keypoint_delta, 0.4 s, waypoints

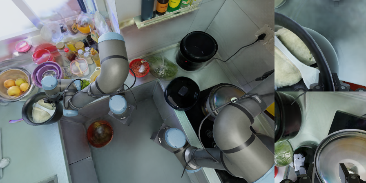R 700 685 295, -28 91 31, 61 42 -67, 43. L -592 933 246, -38 92 -10, 83 38 40, 16. Camera 1060, 0 94 33, 100 0 0

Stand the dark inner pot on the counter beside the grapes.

R500500500498498503503502497 L500504500487494494514506507
